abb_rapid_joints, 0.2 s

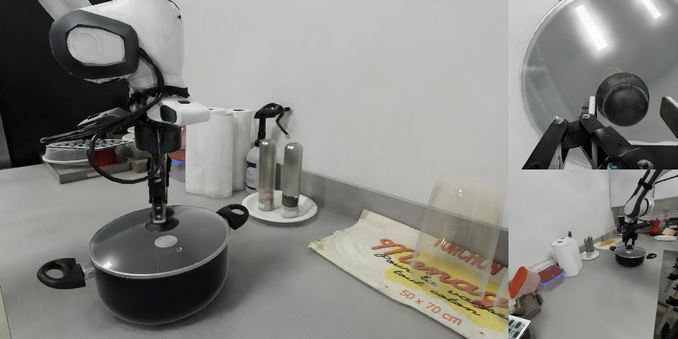R joints 10 18 -26 -130 14 143 5, 503 -143 159, -5 5 -100, 52 86 1, 62. Camera 281 -612 397, 67 68 -30, 72 -69 2
MoveAbsJ [9.8,17.5,-25.8,-130.0,14.3,143.3,4.9], vmax, fine, tool0;
g_MoveTo 62.3;

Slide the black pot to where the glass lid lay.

MoveAbsJ [10.1,17.9,-25.9,-130.4,13.4,143.9,6.7], vmax, fine, tool0;
g_MoveTo 65.9;
